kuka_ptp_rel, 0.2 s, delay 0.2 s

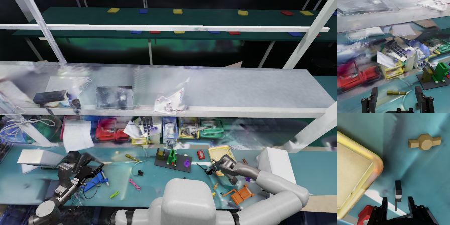R joints 86 69 -112 -115 -106 -55 -2, 351 -236 53, 18 20 -96, -75 67 -1, 38. L joints 64 28 -92 -127 -64 36 -58, 261 436 386, 89 -37 -28, -38 -93 3, 70. Camera -52 57 1192, 63 0 -77, 2 -100 1

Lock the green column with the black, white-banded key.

R: PTP_REL {A1 -0.82, A2 -0.80, A3 -0.26, A4 1.21, A5 -0.21, A6 1.26, A7 -0.30}
R: GRIP(0.0)
